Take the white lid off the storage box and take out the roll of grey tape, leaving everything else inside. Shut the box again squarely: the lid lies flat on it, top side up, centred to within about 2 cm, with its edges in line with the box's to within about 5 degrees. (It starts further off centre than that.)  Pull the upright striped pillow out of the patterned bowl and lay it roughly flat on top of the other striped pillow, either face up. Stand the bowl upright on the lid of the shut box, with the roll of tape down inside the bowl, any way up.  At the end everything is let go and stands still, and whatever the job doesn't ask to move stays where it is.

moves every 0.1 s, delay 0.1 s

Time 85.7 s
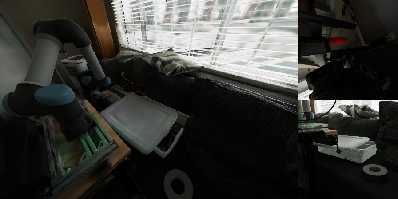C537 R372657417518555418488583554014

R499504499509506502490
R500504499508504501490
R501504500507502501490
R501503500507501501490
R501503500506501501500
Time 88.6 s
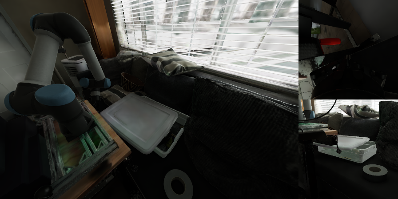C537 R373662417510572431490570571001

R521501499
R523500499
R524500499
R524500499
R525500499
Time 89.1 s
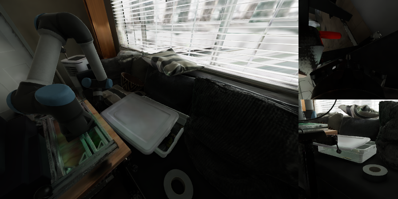C537 R379662416510572431490570571001

R525500500
R525500500
R525500500
R525500500
R525500500
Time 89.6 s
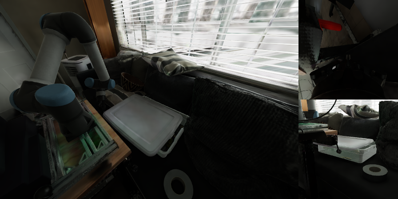C537 R386662416510572431490570571001

R525500500
R524501500
R524501500
R522501500
R521501499
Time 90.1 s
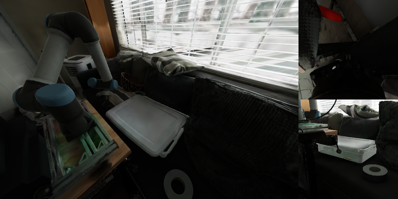C537 R393662416510572431490570571001

R519501499
R518501499
R517501499
R517501499
R515501498
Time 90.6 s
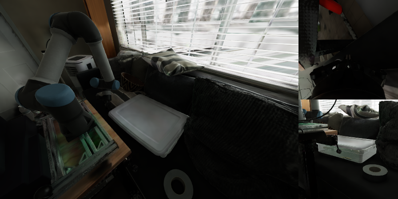C537 R399662416510572431490569571001

R514501498
R512501498
R510501498
R509501498
R508501499
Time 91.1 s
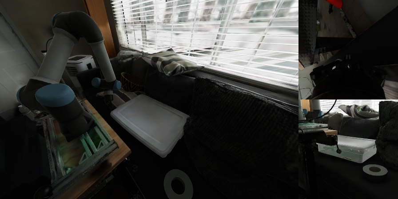C537 R403661416510572431490569571001

R507501499
R507501499
R505502499
R504502499
R495482500
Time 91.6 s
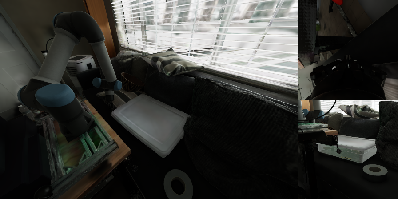C537 R405661416510572431490569571001

R487462501
R489445514503505499514
R493435526506509497512
R500431539510514496526
R505431548512517495526
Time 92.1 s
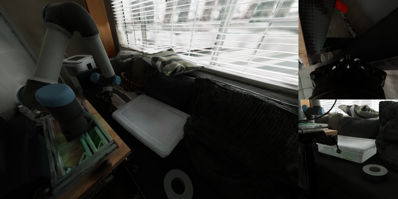C537 R403650419509573432493568573007

R509431554513519495528
R511432558514520494528
R512432560514521494530
R510448546511516495528
R510448546511516495516
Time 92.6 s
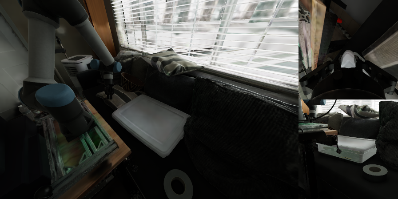C537 R405630435501581442511558581041

R511446547512517495528
R511441552513518495516
R509453542510515496514
R507466530507510497514
R504480518504506499500
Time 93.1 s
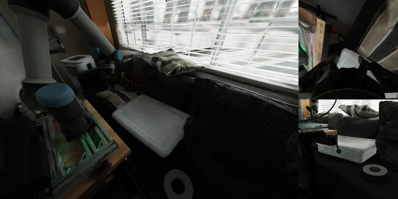C537 R408614448497587452528547584069

R502490510502503499500
R501495505
R501498503
R501499502
hold
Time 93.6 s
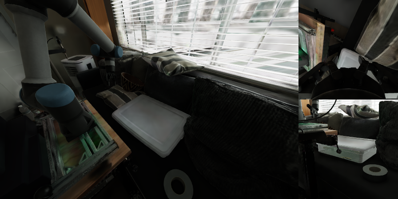C537 R409611452496589454532545584070

hold
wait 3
R501501506501502500500
R503501524503507499500
R506502550506514497500
R509503580509523496500
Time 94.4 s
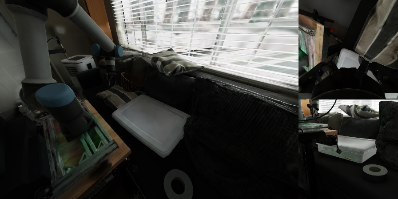C537 R410610454495589455534544583070

R511504607512531495500
R513504628514537495500
R510504604511530497500
R509503611511533498500
R508503614511534499500
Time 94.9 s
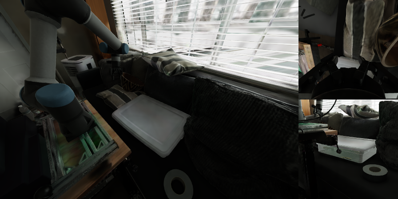C537 R414611484488594469559532574070

R508503619511537500500
R507503615511536501500
R505503601509532502500
R503503576507524503500
R501503550504516502500
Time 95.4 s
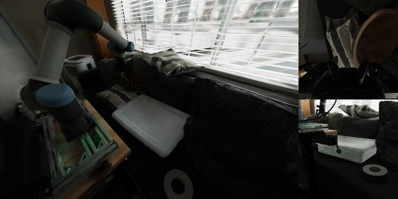C537 R417611517480597486582524551070

R499504528502509502500
R499504514501505501500
R498504506
R498504502
R498504501
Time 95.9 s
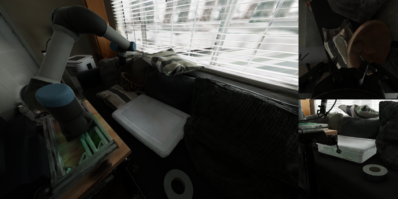C537 R417611527478597491587524543070

R498503500
R499502500
hold
hold
hold
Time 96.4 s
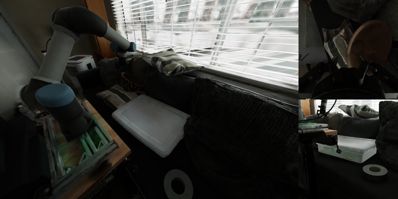C537 R417612527477597491587524543070

hold
R499505500500500500487
R497511500500500500487
R496517500500499500487
R495521499
R494524498
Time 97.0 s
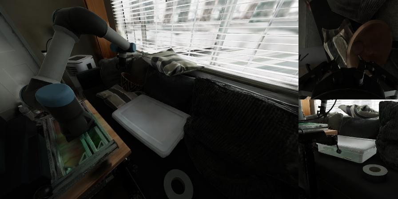C537 R416613528478597491587524543058

R493525498
R494522498
R494522498500500500487
R494522498499500500487
R494523498499500500487
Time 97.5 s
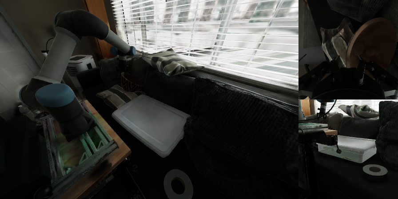C537 R415620528478597491587524543057

R494524498
R494525498
R494526498
R494522498
R496516498500500500460
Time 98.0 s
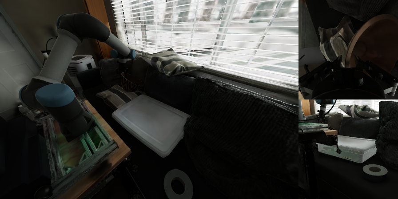C537 R413626528478597491587524543044

R497511498500500500460
R498506498500500500460
R499504498
R499503498500500500471
R500502498500500500486
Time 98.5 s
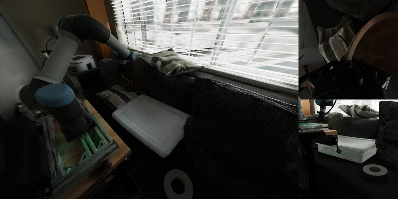C537 R412629528478597491587524544013

R500502498500500500487
R500502498499500500487
R501501498
R501501498
R501501498
R500501498
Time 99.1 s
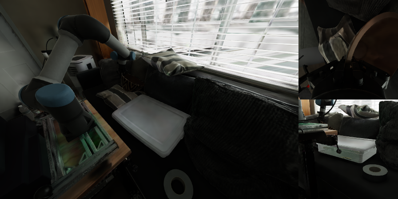C537 R412629528478597491587524544013

R506481501
R511460503
R516440505
R520423508
R517414502
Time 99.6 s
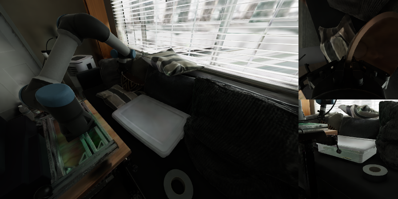C537 R413624527477597489587525543013

R513430501
R509428494
R500431482
R492428470
R486427459
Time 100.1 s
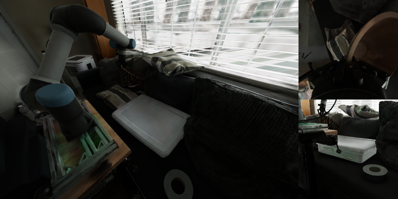C537 R416604526477597489587525543013

R482427452502501498490
R486443461
R491443460503504496490
R497441458504506493490
R506436454505510489490
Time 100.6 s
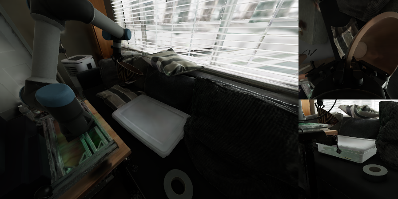C537 R412586514478597490587524542013

R514431451506513485490
R514445462506512488490
R512460474505509491490
R508475485503505494490
R505484493502503497490
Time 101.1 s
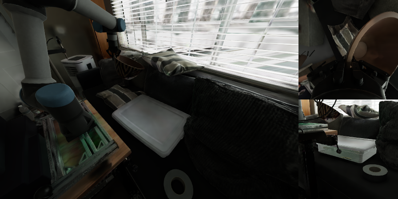C537 R414571501489599496593512534013

R504489497
R503492499
R502493499
R501495500
R501498500
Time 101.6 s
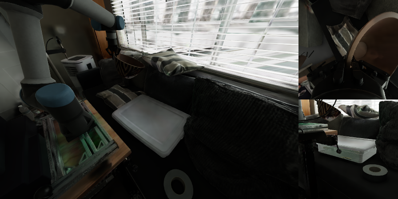C537 R415568500490600497594510532013

hold
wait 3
R502504500
R511510497501501499490
R524520492501503497490
R539533484502505495490
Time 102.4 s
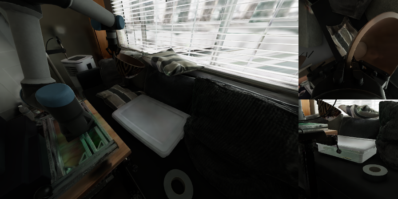C537 R416568500491600498594509532013

R555544475502507493490
R568554464503509491490
R578562452503511489490
R584567439503512488490
R586570426503514487490
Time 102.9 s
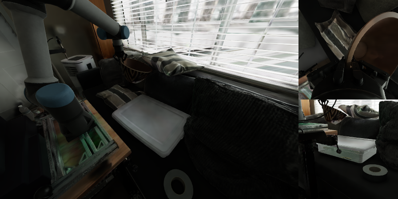C537 R433582492498600501597501524013

R566553439502511489490
R563552429501512489490
R559551419501513488490
R557552404500514486490
R553550392500516485490
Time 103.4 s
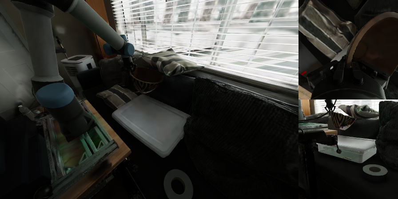C537 R454600470511599502599489511013

R538537414500512488490
R530532410499513488490
R522527409498513489490
R517523404498514488490
R511519403498514488490
